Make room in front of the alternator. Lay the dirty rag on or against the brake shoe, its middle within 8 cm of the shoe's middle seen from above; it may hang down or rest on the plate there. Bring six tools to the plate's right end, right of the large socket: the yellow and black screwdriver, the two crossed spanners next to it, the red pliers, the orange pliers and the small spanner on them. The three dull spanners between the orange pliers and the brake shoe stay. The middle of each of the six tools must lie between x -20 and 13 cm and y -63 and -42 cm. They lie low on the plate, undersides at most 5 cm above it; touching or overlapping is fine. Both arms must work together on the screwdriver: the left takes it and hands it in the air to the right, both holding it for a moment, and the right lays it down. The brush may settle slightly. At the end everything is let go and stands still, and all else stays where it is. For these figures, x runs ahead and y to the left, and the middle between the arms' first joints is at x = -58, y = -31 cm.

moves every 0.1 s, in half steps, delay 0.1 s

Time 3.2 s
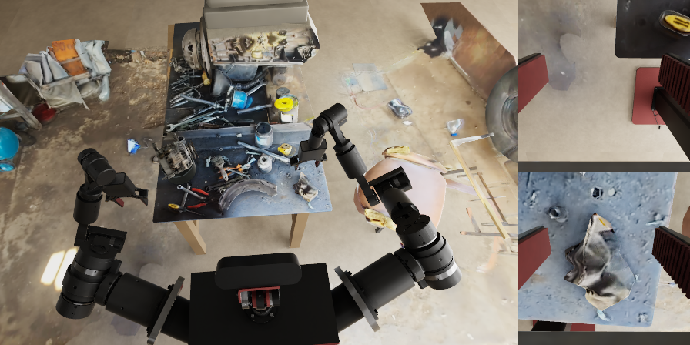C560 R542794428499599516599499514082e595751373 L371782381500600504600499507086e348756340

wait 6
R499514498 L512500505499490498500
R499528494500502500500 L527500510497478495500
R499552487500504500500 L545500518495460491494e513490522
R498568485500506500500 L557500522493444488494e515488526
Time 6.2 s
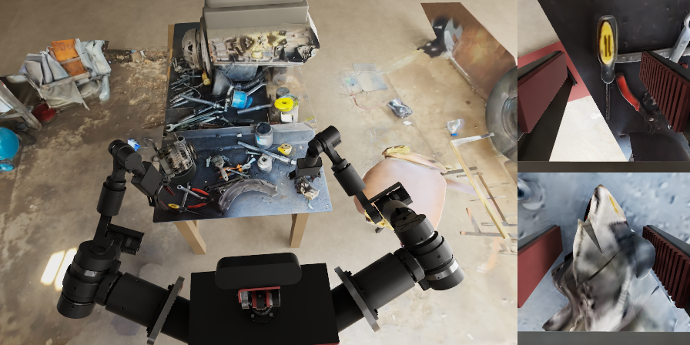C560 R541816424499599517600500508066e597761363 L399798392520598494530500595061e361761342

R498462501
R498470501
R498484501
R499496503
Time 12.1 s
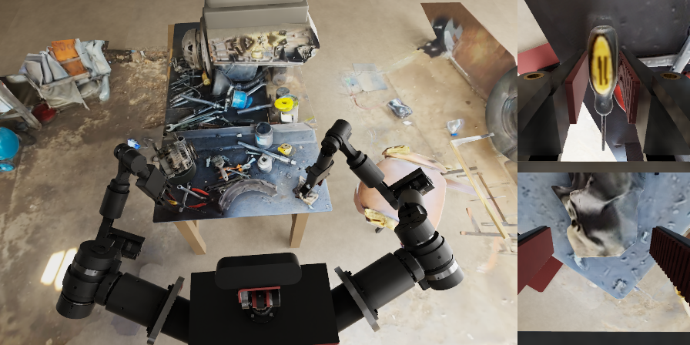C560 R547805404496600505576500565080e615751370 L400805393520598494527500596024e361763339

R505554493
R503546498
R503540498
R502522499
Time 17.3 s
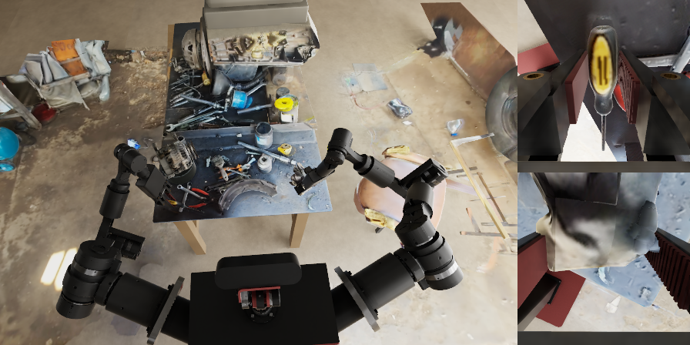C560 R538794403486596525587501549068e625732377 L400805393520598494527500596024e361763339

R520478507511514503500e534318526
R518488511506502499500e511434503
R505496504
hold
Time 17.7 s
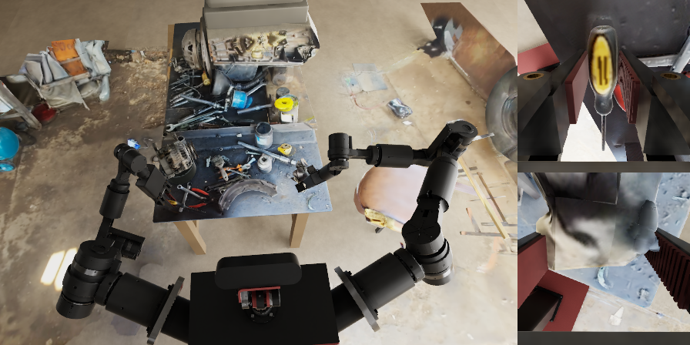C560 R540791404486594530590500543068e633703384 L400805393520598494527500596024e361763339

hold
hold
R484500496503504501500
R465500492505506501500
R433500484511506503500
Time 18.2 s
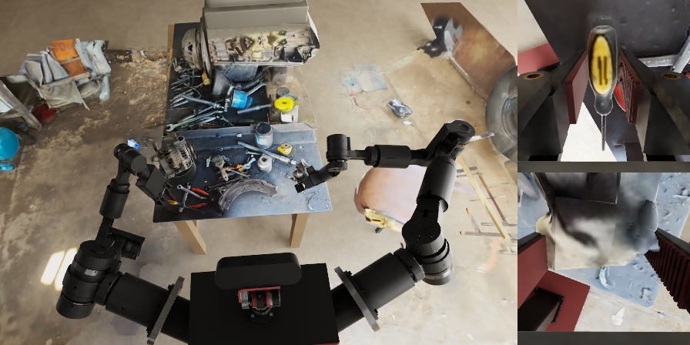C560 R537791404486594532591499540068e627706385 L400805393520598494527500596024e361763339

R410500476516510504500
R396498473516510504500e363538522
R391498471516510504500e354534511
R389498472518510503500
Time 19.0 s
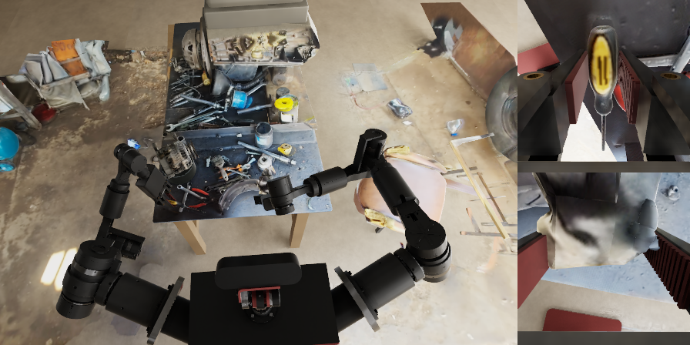C560 R496791395489581558598498520068e575720384 L400805393520598494527500596024e361763339

R398512472516512504500
R418536478514508504500
R436556486511506503500
R462566494505504501500e468544456
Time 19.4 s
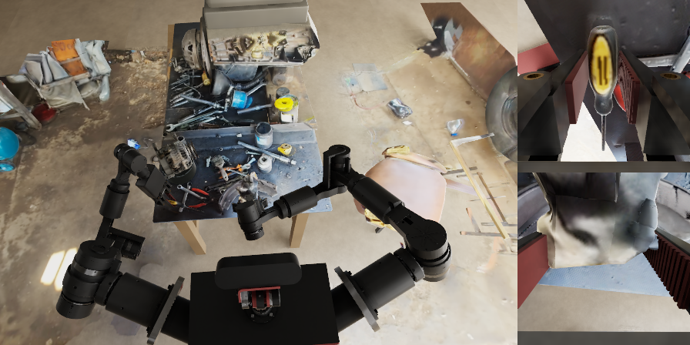C560 R479797392492574567599500512068e556726373 L400805393520598494527500596024e361763339

R484572500e491548468
R496562505
R499550510
R499536510
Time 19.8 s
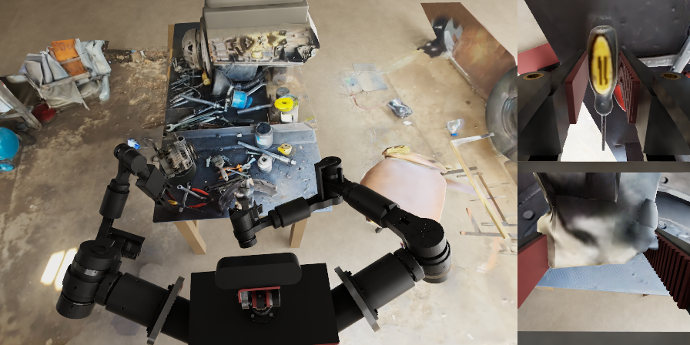C560 R476809393492573567599500512068e554733369 L400805393520598494527500596024e361763339

R501528509
R500514504
hold
hold
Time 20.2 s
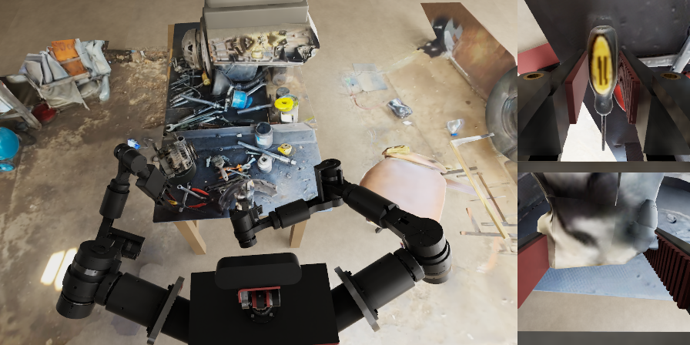C560 R476813394493574567599499512068e554734368 L400805393520598494527500596024e361763339

hold
hold
R499504503
R499510503
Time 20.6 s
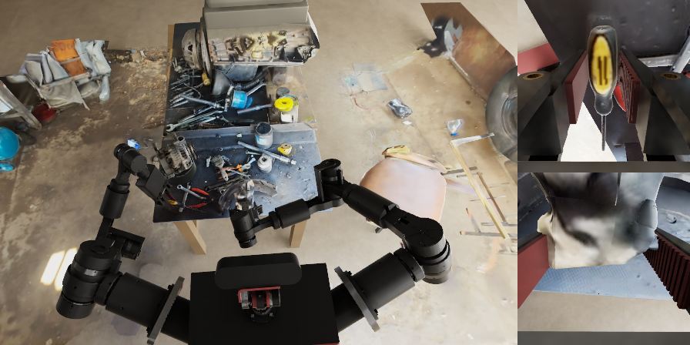C560 R476813394493573567599499512068e554734368 L400805393520598494527500596024e361763339

R501512502
R501510502
R501506502502500499518
R500502500502500499518
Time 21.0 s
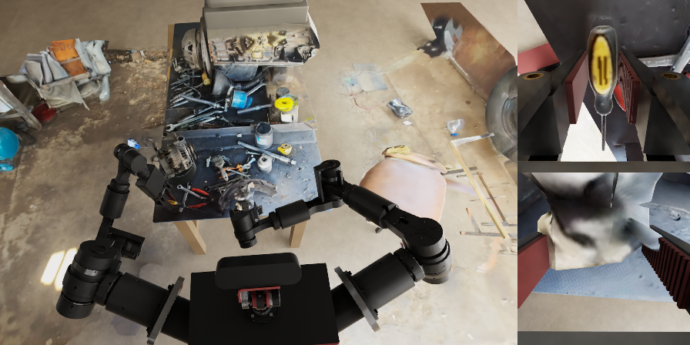C560 R476815395493573568599499512071e554735367 L400805393520598494527500596024e361763339

R499500498500500500514
hold
hold
hold
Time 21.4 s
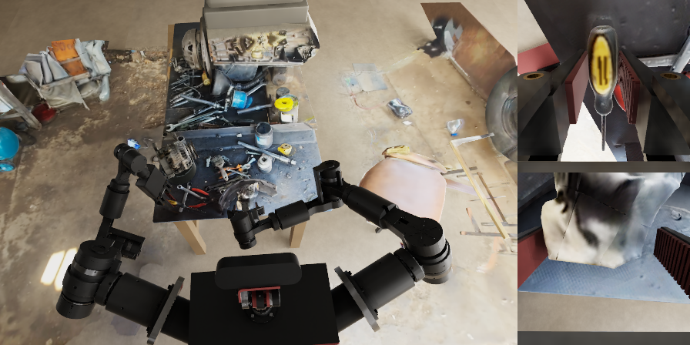C560 R476815395493573568599499512084e554735367 L400805393520598494527500596024e361763339

hold
hold
hold
hold
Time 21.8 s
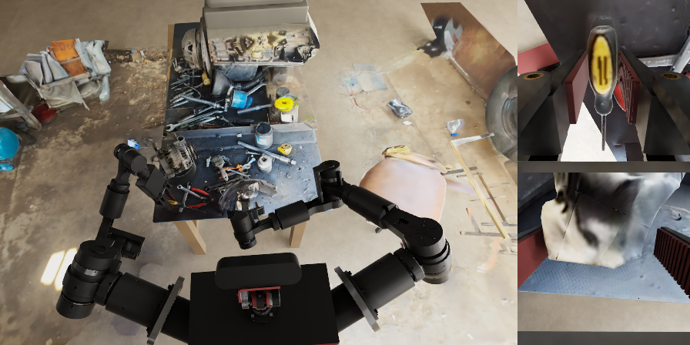C560 R476815395493573568599499512084e554735367 L400805393520598494527500596024e361763339

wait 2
R499488487
R497476471
R496454461495490496500
R495436456492480493500
R499418478485460486500 L505484501
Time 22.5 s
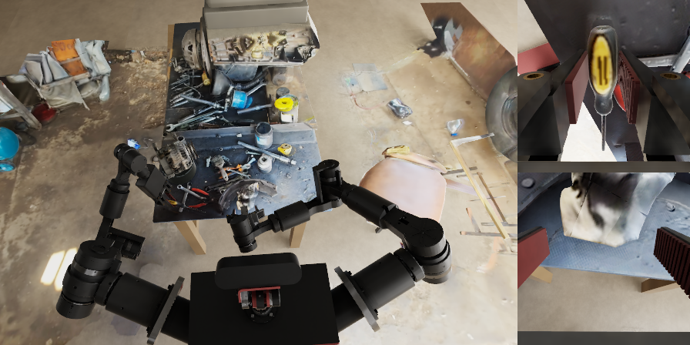C560 R476807386490576564598497519084e556730371 L400805393520598494527500596024e362763340

R500410500478440478500 L513466502
R504408523478434483493 L535438505500498500490
R504410530479430487493e604436567 L555416507502496499490
R505420536481428490483e609450552 L586416512503496501490
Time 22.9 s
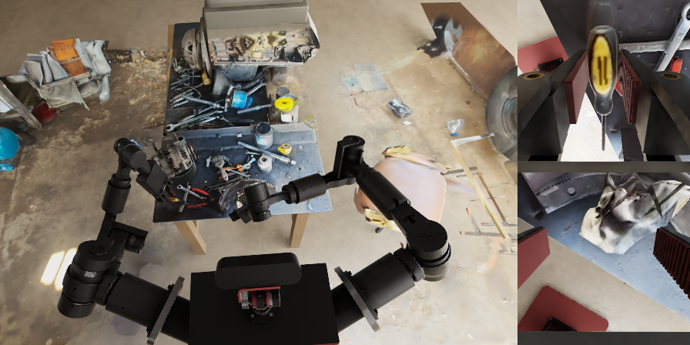C560 R476790387476588542573488568078e569717383 L406793393520598494523501597024e368760347

R504428539480430493488 L606426515502496499490
R506438543484436496482 L622450515502498499490
R502444543484440500490 L628474513502496499490e572470537
R502460531487458498489 L633490513500496500490e568474525
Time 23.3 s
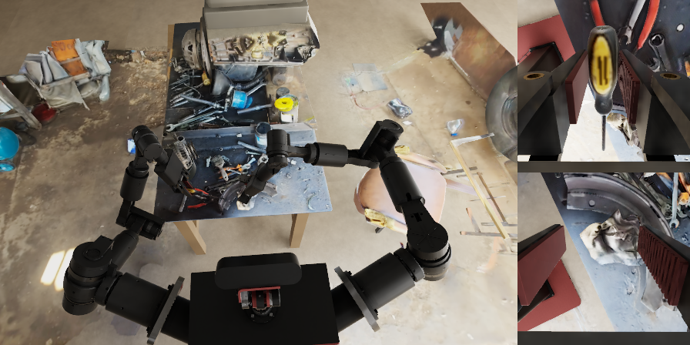C560 R477777394465593513525496597053e585709390 L430782396521598496518500598024e384754357

R501472522490476499500e503500501 L628496513500496500490
R498486508496488500500e497506499 L623498512500496500490
R499496503 L614500510500496500490
L585498506
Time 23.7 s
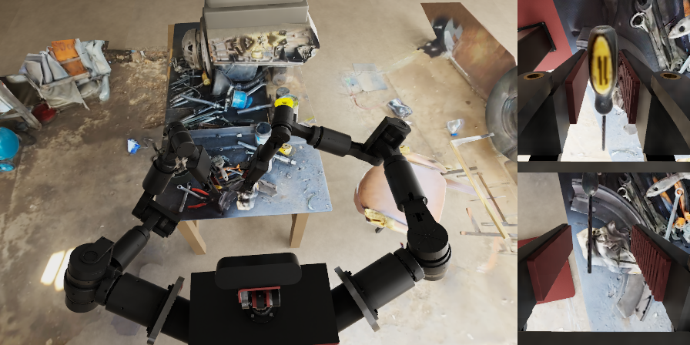C560 R476772397463593506515499599051e587708390 L456782399521598496514501599024e397749360

L556498504
L527500503
L507500500
hold
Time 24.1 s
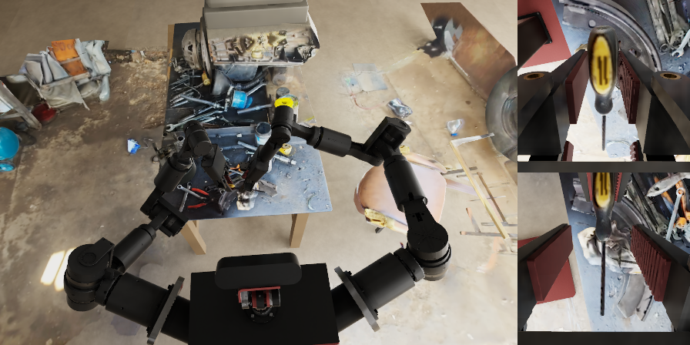C560 R476772397463593506515499599051e587708390 L463782400521598496515501599024e403747361

hold
R494510501
R489522502
R486532504500500500492
R484538505500502500492
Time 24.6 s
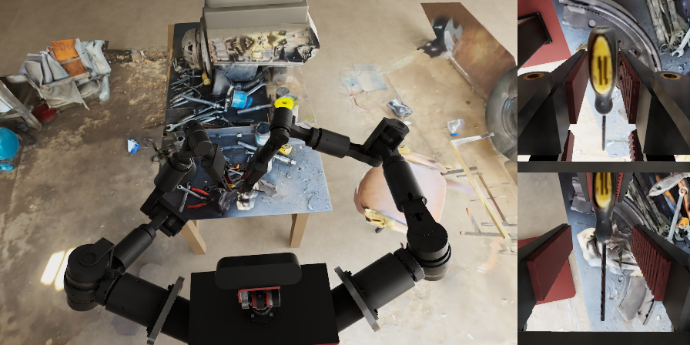C560 R475776398464593506515499599048e586710390 L463782400521598496515501599024e403747361

R486534504500502500492
R488528503
R492516502500500500460
R497506499500500500460
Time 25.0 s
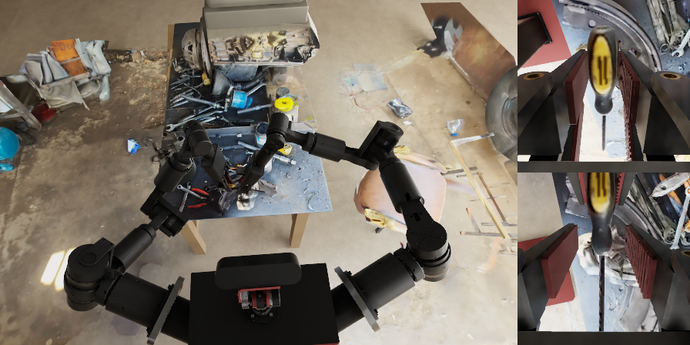C560 R472782398464593506515499599027e584712389 L463782400521598496515501599024e403747361

R500500500500500500473
R501500502500502500482
R500500500500502500482
R498500501500502500482
hold
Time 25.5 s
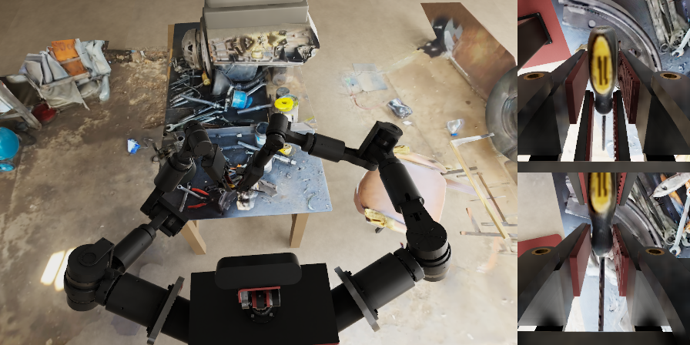C560 R472782398464593506515499599018e584713389 L463782400521598496515501599024e403747361

hold
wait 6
L500500500500498500532
L500500500500498500532
L499500498500502500529
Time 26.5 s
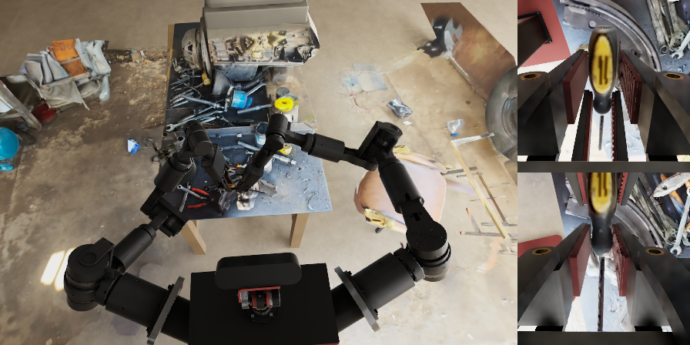C560 R472782398464593507517500599018e584713389 L463782400521598496513501599044e403747361

L502500499502504499511
hold
hold
hold
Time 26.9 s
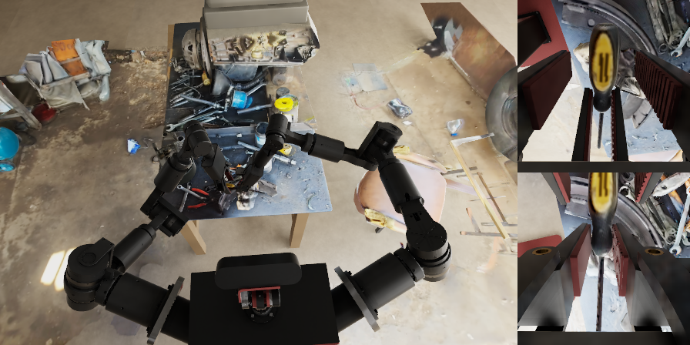C560 R472782398464593507516499599018e585713389 L463782400521598497514500599054e403747361

R519500496 L483496503
R538500494 L465492504
R561500497 L437486511501500502500
R577500497 L415484517502502503500
R573502518499510498490 L398490520511510515500
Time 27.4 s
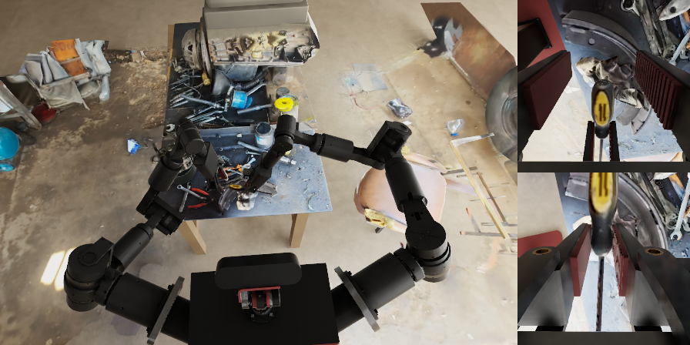C560 R483782397464593506516499599018e594713390 L452779402520598498516499599054e397747362

R564500539498520497490 L390496522522518526500
R577500561497534495490e547502498 L381504523528524537500
R595500576496546493490e554504497 L373510521531528545500
R604502583496552493490 L384526528526524540500
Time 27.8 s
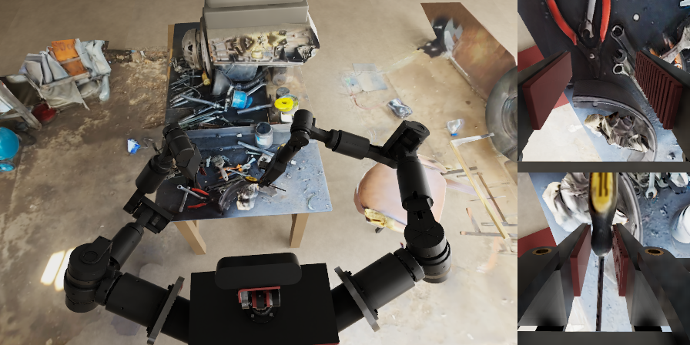C560 R499782408469594512540501592018e605712390 L427779406496599515536487593054e385747362

R605500585498554492490 L398542536520520535500
R605500585499556494490 L428552531511512523500
R605498585501556497490 L454556520506506515500
R608502585503556498490 L480552509504502507500
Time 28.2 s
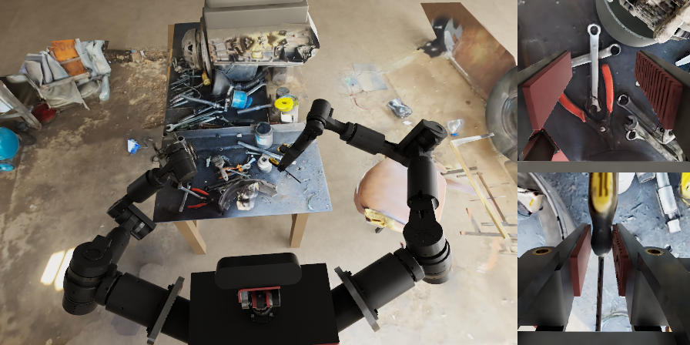C560 R521782425480596521574501567018e616710389 L412789412481595526548486587054e374749359

R608506585506558499490e544508488 L494546501
R598530577506554499490e536526486 L497526499
R588554567504552500490 L497508499
R567582551504542502490
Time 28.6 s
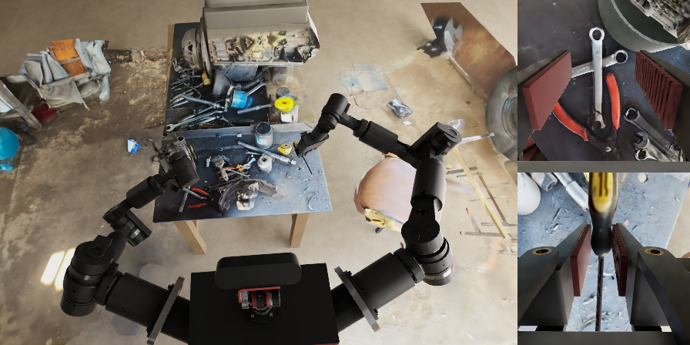C560 R541788442491595531595499530018e624713386 L411795412480594526548486587054e371751356

R547600537505532501490
R536606523504526500490
R525606515503522501490
R516580507500514500490e493554483
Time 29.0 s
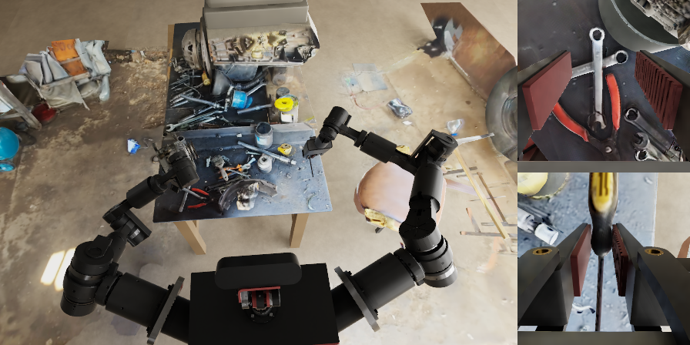C560 R550808449497593536600500508018e625721383 L411795412480594526548486587054e371751356

R507556500e494542485
R500528500500502500523
R499508498501500502523
R499502498500500500520
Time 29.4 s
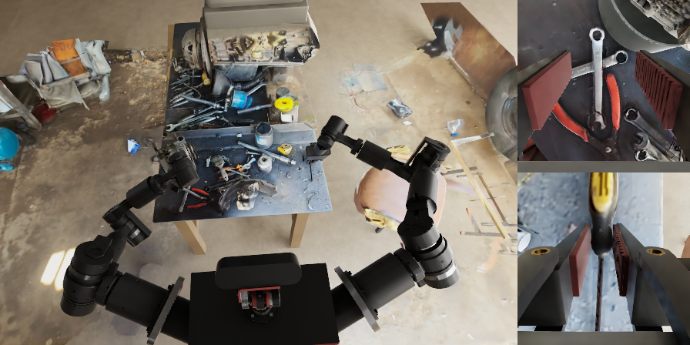C560 R550815449498593536600499507027e624727382 L411795412480594526548486587054e371751356

R499500498500500500505
hold
hold
hold
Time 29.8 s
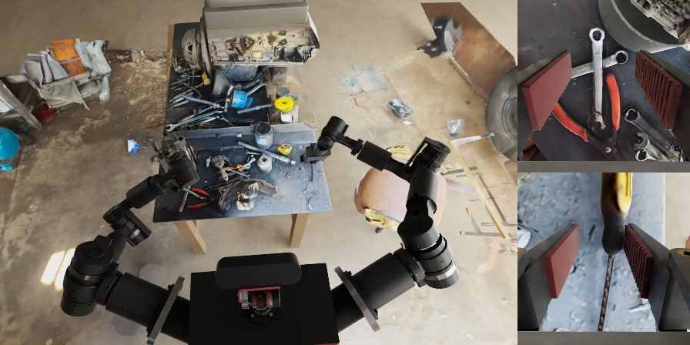C560 R550816449498593536600499507039e625727381 L411795412480594526548486587054e371751356

hold
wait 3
R500482500 L498514501496502505494
R500464500 L498528504493502508494
R509430492 L494548506490500515482
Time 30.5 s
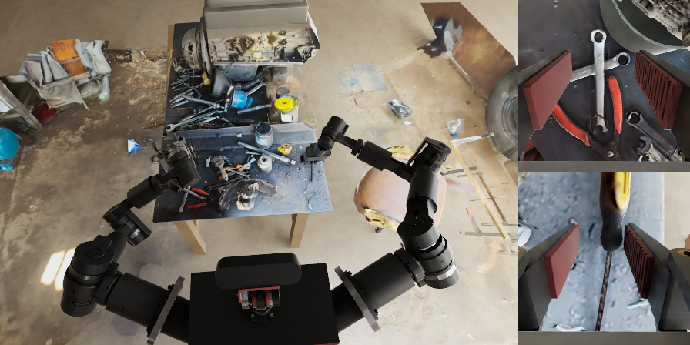C560 R551813448498593536600499507039e626725382 L410798413477594524549490587048e372751356

R515400486497500499500 L494566506486502520486
R548402475493500500500 L496566505491502512490
R577414462487500501500 L499562503497500506500
R598442457483500498500e573454478 L497546499
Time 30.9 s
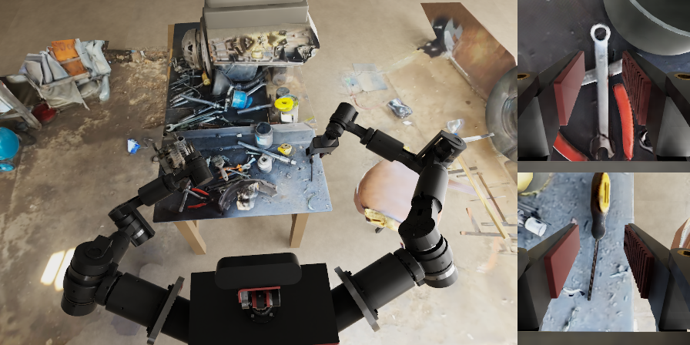C560 R557796444498595532600500507039e631716382 L409809414469593519550499587032e375751357

R602466457483502498500e572462469 L499528498
R579484468487502498500 L500512500500500500468
R555490479492502498500 L500504500500500500468
R524494490 L500502500500500500480
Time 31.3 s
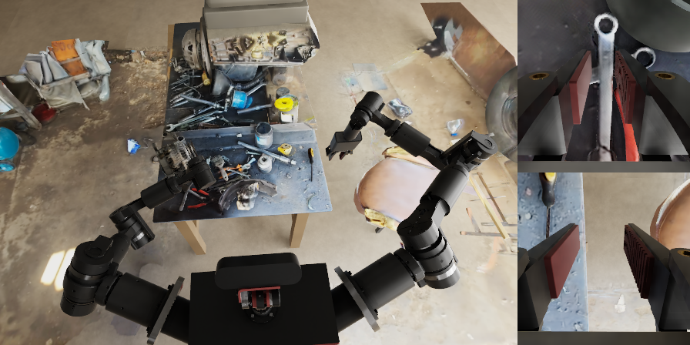C560 R575789435499598520600500506039e644708378 L409814415467593519550500587013e376753355

R509498499 L502502499500500500489
L501502497500500500488
L500500500499500498488
hold
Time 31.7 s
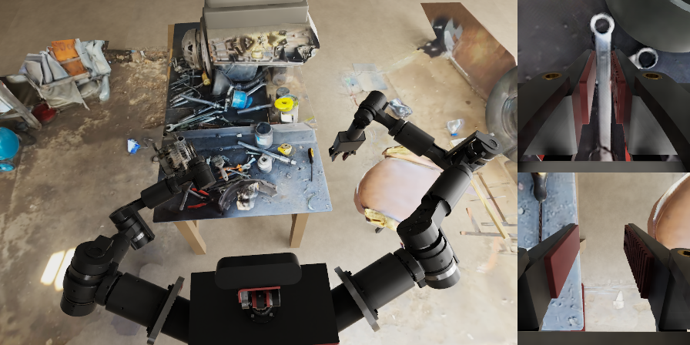C560 R577788435500598520600499506039e646707377 L409814415468593519550499587013e376753355

hold
hold
hold
L502484496
L505466493
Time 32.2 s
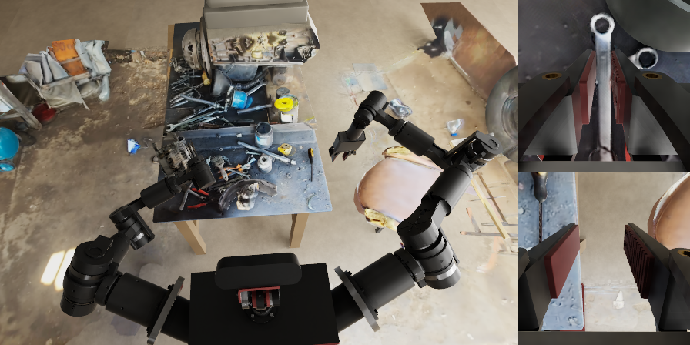C560 R577788435500598520600499506039e646707377 L409814414468593519550500587013e376752356

L515432489498508501490
L525404488497516499490
L557400487496528498490
L584406488494538497490
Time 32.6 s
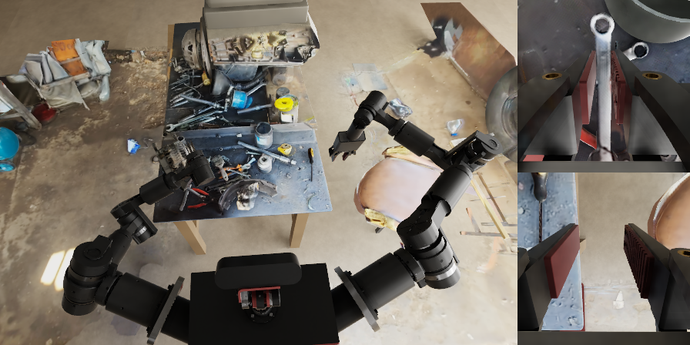C560 R577788435500598520600499506039e646707377 L415798410470593519560503580013e381748360

L609434492494544497490
L625458496495546499490
L631480498495546499490
L633492499494546497490
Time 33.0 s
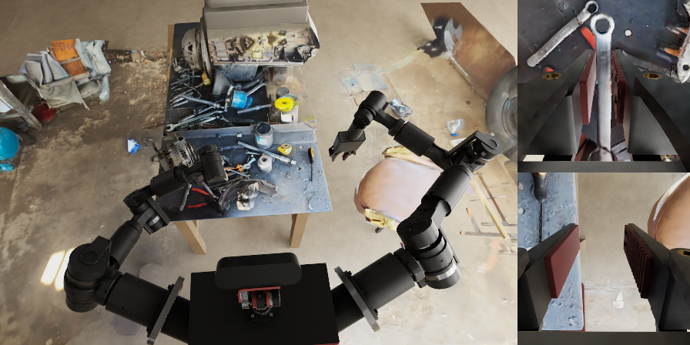C560 R577788435500598520600499506039e646707377 L440788409479595523583506555013e394740366

L632496497495546499490
L631496498495544499490
L631496498496544498490
L632494497499544498490
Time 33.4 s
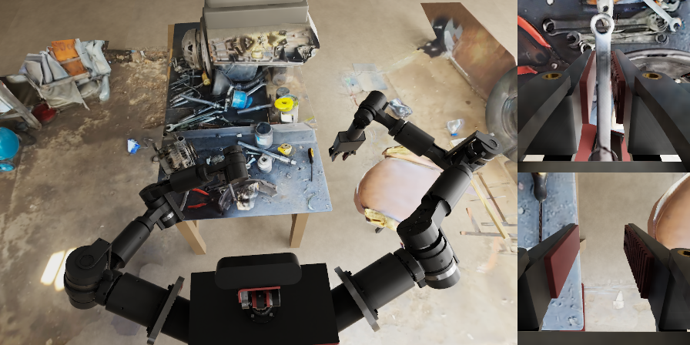C560 R577788435500598520600499506039e646707377 L467788409488596524597506523013e409733367

L632496497500544500490
L632496497501546502490
L631496498503546501490
L631496498502544499490
